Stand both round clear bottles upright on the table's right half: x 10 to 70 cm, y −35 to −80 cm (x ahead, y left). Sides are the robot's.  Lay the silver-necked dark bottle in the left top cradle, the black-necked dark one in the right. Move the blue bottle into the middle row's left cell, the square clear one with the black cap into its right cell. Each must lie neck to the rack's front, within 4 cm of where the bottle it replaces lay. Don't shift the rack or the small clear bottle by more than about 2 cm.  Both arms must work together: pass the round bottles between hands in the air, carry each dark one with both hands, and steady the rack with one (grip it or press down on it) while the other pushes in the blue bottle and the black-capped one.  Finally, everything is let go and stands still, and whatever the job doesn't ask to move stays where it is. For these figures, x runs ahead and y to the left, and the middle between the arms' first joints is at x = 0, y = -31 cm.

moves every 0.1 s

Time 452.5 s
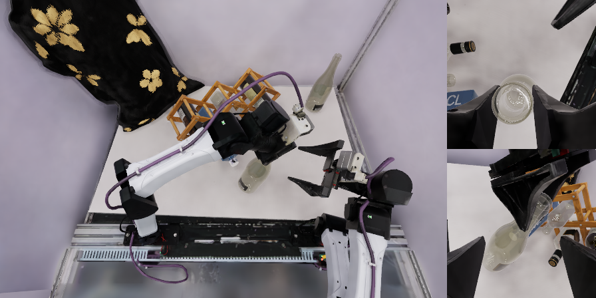C561 R543634317408497539538470588085 L534644331564571531537507407033

R502538513468504510500 L502458499503499483490
R504538514468505509500 L504459495504500484490
R504538513468504509500 L504460494504500485490
R504537512468504509500 L502460496505500486490
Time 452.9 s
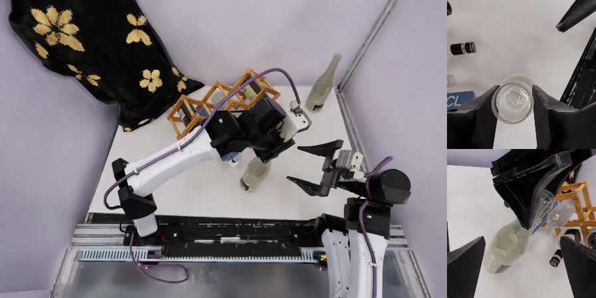C561 R543635319408497540539473588085 L534643332566569531538505408033

R503536511469503508500 L502461497505500487490
R502531507472502508500 L503467497505500488490
R500524502478501506500 L504477498504500491490
R498517496484499504500 L506489500502500495490
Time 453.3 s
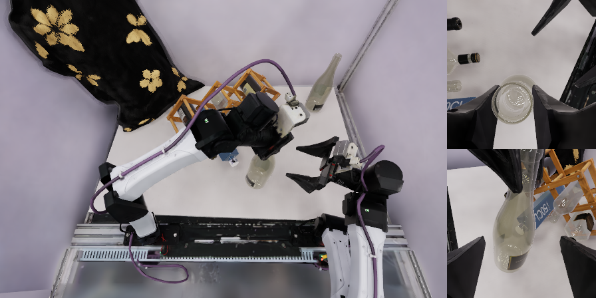C561 R544641323410499544543489589085 L533633331573560533539504408033

R498512494488498503500 L506500502
R497509493490498502500 L504507504
R498507494492498502500 L503508504
R498505494494498501500 L503508503
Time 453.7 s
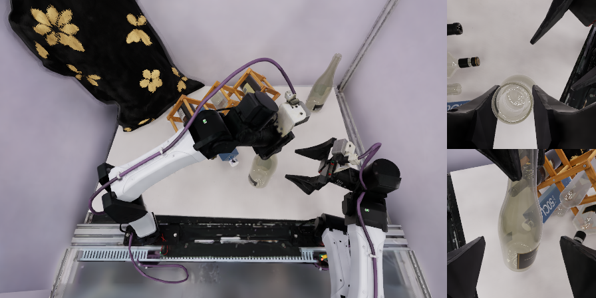C561 R544643322410501544544497590085 L534632330574558534539504408033

R498501496497498501500 L503507503
R499500496 L503507503
R499497497 L502505502
R499497498 L501502502
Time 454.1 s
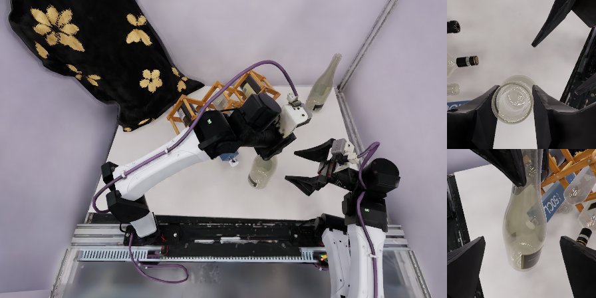C561 R544644322410501543543501590085 L535635331573560533539504408033

R500497499 L499498501
R500497500 L499496500
R500497500 L498496500
R500497500 L499496500
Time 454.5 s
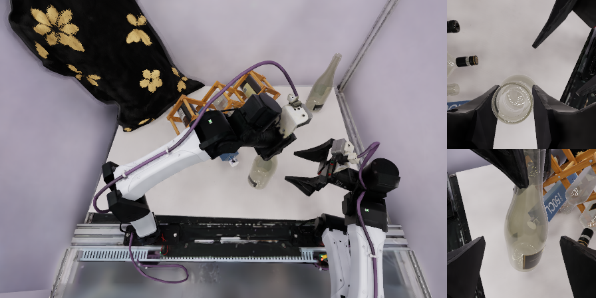C561 R544644321409501542542501591085 L535635331573560533539504408033

R500498500 L499496500
R500498500 L499496500
L499496500
L499496500
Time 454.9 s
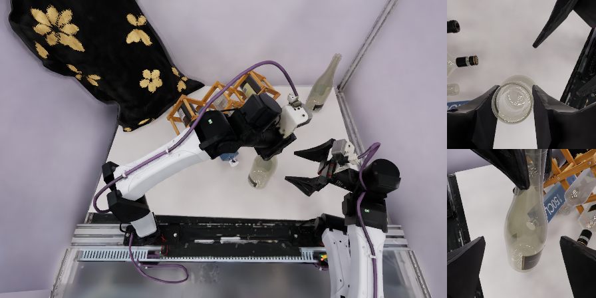C561 R544643321409501542542500591085 L535635331573560533539504408033

L499497500
L499497500
hold
hold
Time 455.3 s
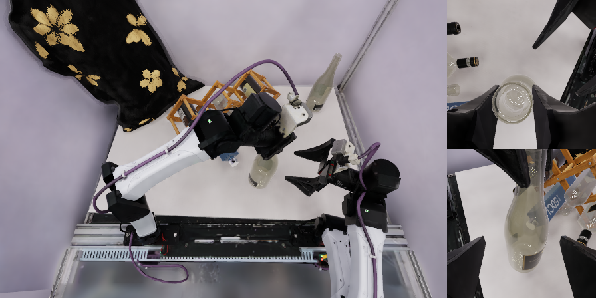C561 R544643321409501542542499591085 L535634331573560533539504408033

hold
hold
L499501499
L499501499
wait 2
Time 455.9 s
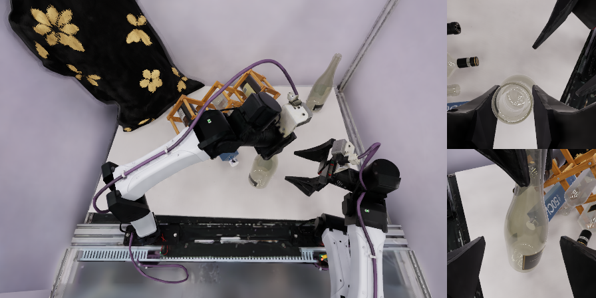C561 R544643321409501542542499591085 L535634331573560533539504408033

hold
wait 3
R497499510501504499500
R493498519502509499500
R484497525503509500500
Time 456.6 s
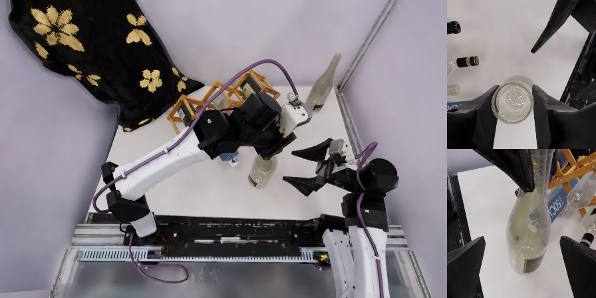C561 R541643321409501541541499591085 L535634331573560533539504408033

R480497530502510500500
R477498533502510500500
R475498534502509500500
R477496531503509500500
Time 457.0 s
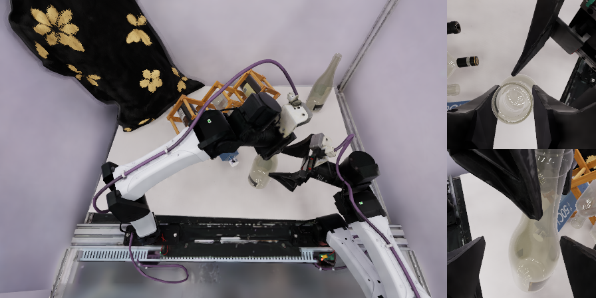C561 R531644325408503539539502592085 L535634331573560533539504408033

R479494527505508501500
R483492523506507501500
R486491519506505501500
R490492515505504501500
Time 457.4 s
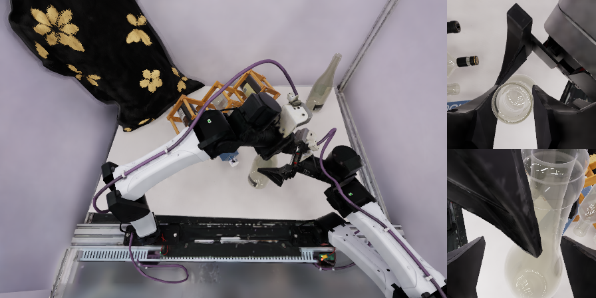C561 R524645329408504540540503592085 L535634331573560533539504408033

R492492512505503501500
R496491509505503501500
R498490507505503501500
R500490507505503501460
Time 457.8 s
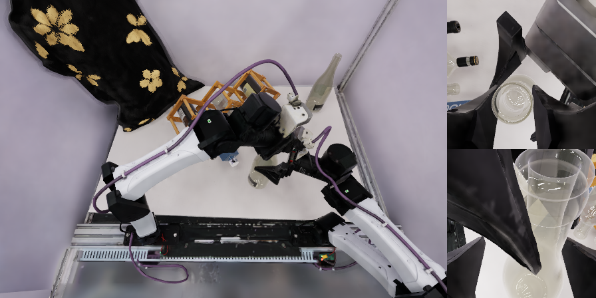C561 R522646330408504540540503592085 L535634331573560533539504408033

R501491506505503501460
R501492506505502501460
R498491500504499502460 L502498503
R498492501504499501460 L502498503
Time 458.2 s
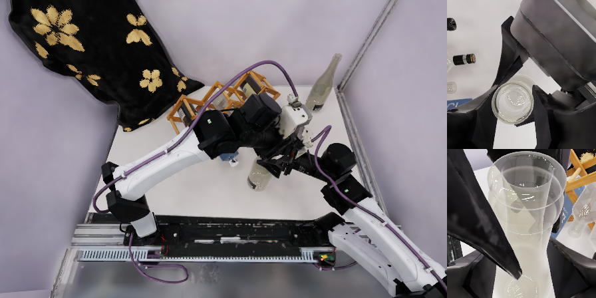C561 R523646332410505544544502590053 L534635330573561531538503407033

R499491500504499502460 L502497503
R499491500504499502490 L502498503
R499491500504499502490 L502498503
R499493500503499501490 L502498503501500499528
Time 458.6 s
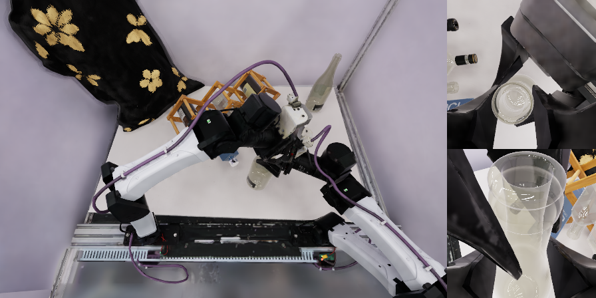C561 R522645332410504544544501590053 L534635330572561532538504408033

R499495499 L502499502501500498528
R499496499 L503499501500500498527
R500492500503500501490 L496514496497500505500
R501490501505501502490 L496531495494500511500
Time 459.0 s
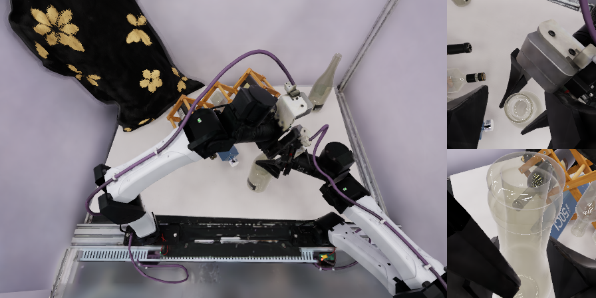C561 R522647332410506542542504591053 L536625332579549537539506408059

R501489501505501502490 L496537495493500512500
R501490501505501502490 L496537497493500512500
R501490501505501502490 L484529492492499512500
R500490501505501502490 L473518487492498511500
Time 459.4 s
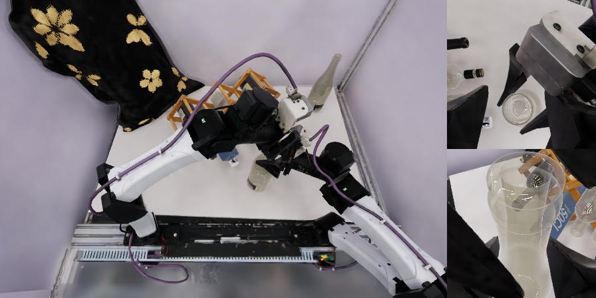C561 R522647332410506542543503590053 L536629332577553536539505408059

R512491510505504502490 L465501486491493504500
R525493520504508502490 L460485488491489496500
R542496535503515501490 L467483497491483489500
R554499546503521501490 L476487505491479484500
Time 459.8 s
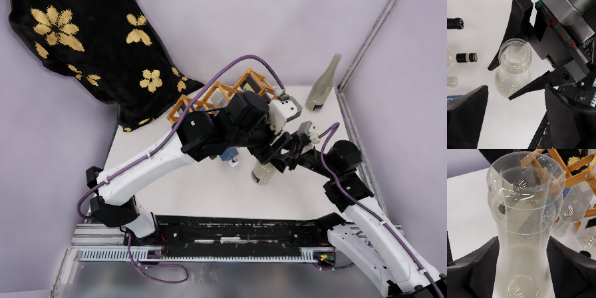C561 R527644336412503547547500588053 L530629329575555536544498410059

R558502549502523500490 L489499516490477483500
R558505550501522500490 L499510523490476483500
R558509551499522500490 L504513526490475484500
R560509551499523500490 L504511525490475483500
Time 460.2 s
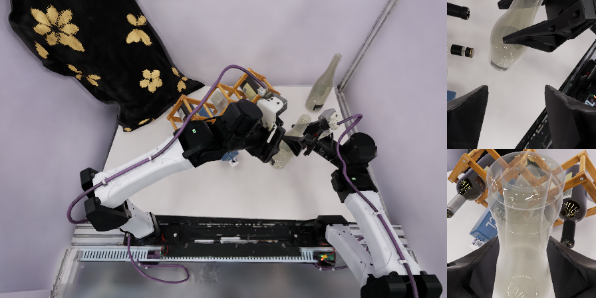C561 R546645352427501569569498573053 L529635333573551546561483422059

R561506550500524500490 L503505525491475481500
R562502550502525500490 L503506526491475481500
R564498551503526500490 L502508526491475482500
R568494553504527500490 L503507525491474482500
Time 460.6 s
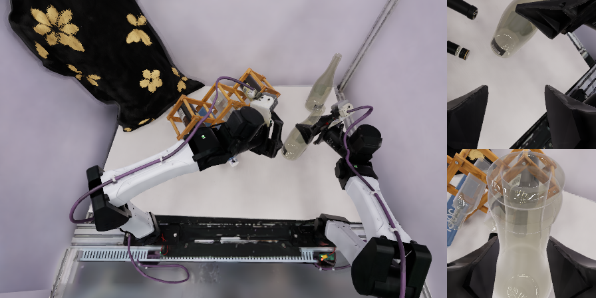C561 R563650367444504583583501556053 L532640338569546557572467439059

R571492553504528500490 L503511526491474483500
R572491552505529499490 L504517527490474484500
R572492551504529499490 L504523527489475485500
R572492550504529499490 L504524527489475485500
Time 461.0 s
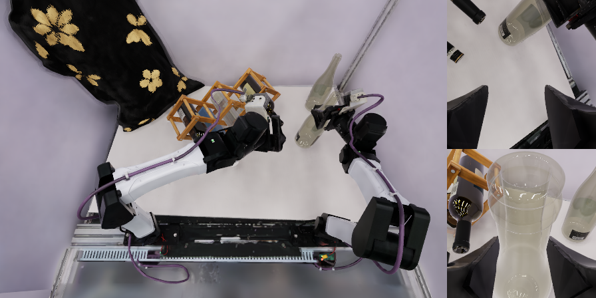C561 R583653385468505595595501532053 L536646345561541568577449462059

R574493549504529500490 L502523527489474485500
R576492548504530499490 L502522527489474485500
R574492547505529499490 L501523526489474486500
R572490545506528498490 L500524526489474486500
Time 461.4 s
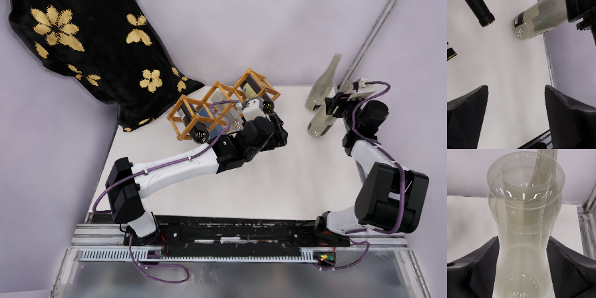C561 R599656399489507599599501511053 L540652350553541575575437481059

R556501534505521499490 L499525526489474487500
R542513523504516499490 L499523526490474487500
R528509510504510499490 L500521526490474486500
R518501504504507499490 L501516527491474485500
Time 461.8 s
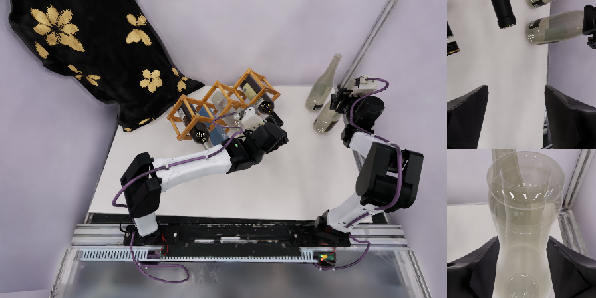C561 R611662408504508600600500496053 L542663355540545580570428505059

R514490500505505499490 L504513531492475485500
R513487498505504499490 L505514534492476486500
R512489498504504499490 L504516538494480491500
R512489498504504499490 L501520538495485496500
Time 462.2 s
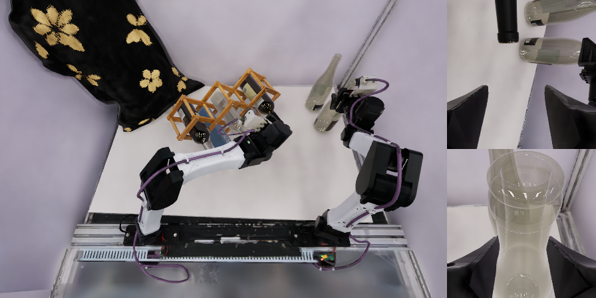C561 R612662409505506600600500495053 L549670365531546583553419525060

R511490498503504500490 L495514527497490500500
R508492499503503500490 L491506516498493502500
R504494499 L490498506499496503500
R500495500 L491494503500497503500
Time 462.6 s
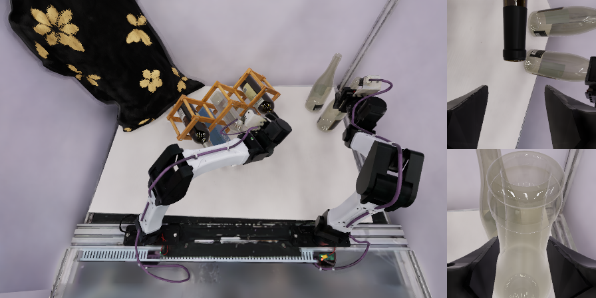C561 R615661409508504600600499492053 L549673370527547584550419529060

R498496500 L491495502500497504500
R498498500 L490497502500497504500
R498498500 L491497502500498504500
R498498500 L492498501500498503500
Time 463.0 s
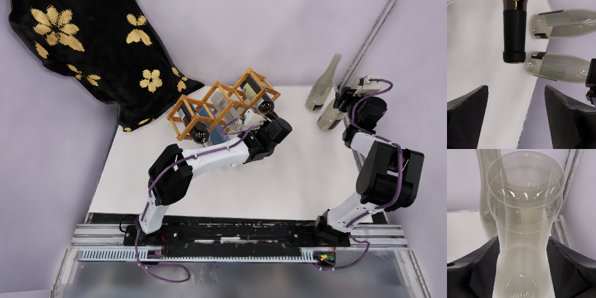C561 R615660409509504600600499491053 L548673370525548584552420530060

R498498500 L494498501
R498498500 L496496501
R499498500 L498495501
L499495501
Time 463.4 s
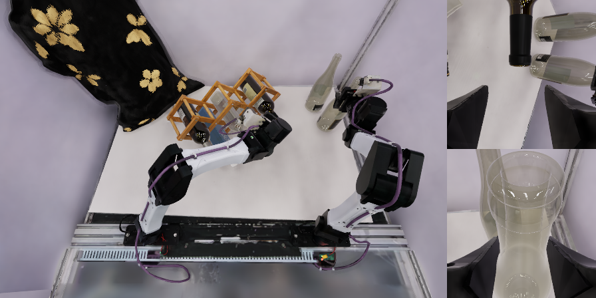C561 R615660409509504600600499491053 L547674370523549584553421531060

L500495500
L500494500
L501495500
L501495499
L501495500
L501495500
L501495500
L501496500
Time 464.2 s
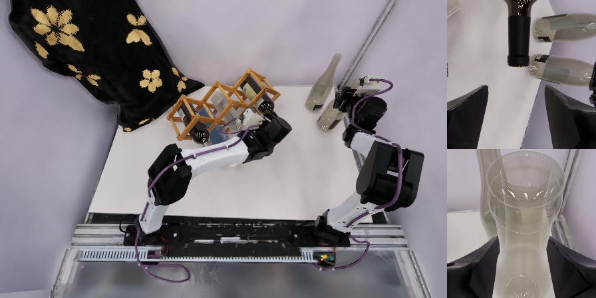C561 R615660409509504600600500491053 L547673371523548584553421531060

L501498500
hold
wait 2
R500501500 L505505512500501500500
R500504500501500499490 L509511523500502500500
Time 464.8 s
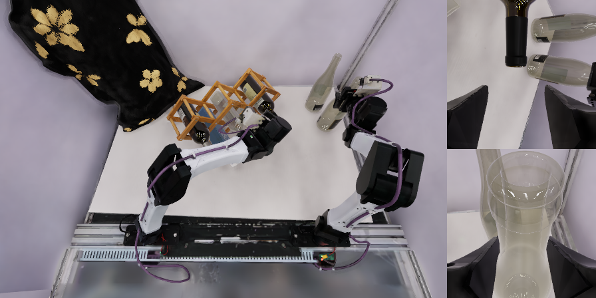C561 R615660409509504600600500491053 L547671372524547585551420530060

R500510500 L512518536
R500515500500500500490 L514535543498503502500
R500515499 L512549533496503506500
R500517499 L511549522495504507500
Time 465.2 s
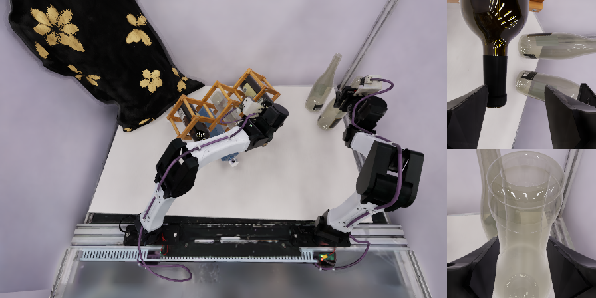C561 R615659409509502600600499491053 L548672385522545587548418530060

R500519499 L510538510496504506500
R499520499 L511527505497505504500
R499521499497500501533 L508524502497504503500
R499521499497500501533 L508524501497504503500
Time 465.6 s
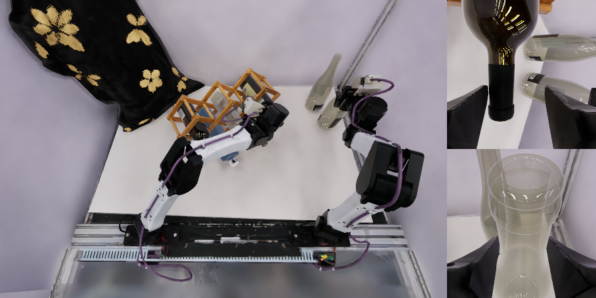C561 R615656409509497600600498491067 L549675387522545586550419530060

R500521499497500501532 L507523501497503503500
R499541497488500504500 L507523500497503503500
R499552497483500506500 L507523500497503503500
R498555497482500506500 L506523500497503502500
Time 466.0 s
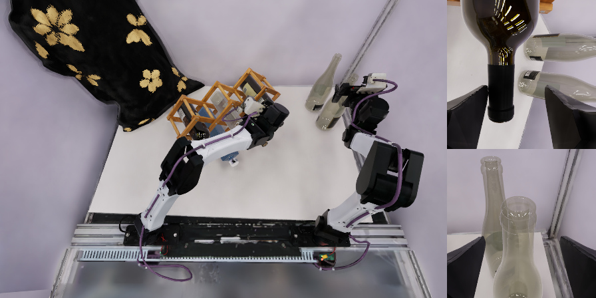C561 R615650409508488599599496491085 L549675387523546586550419530060

R499551498483500506500 L506522499497503502500
R496546484484499506500 L503517499498502502460
R493538469486497505500 L501509499499501502460
R483531448484494507500 L500503499500501501460
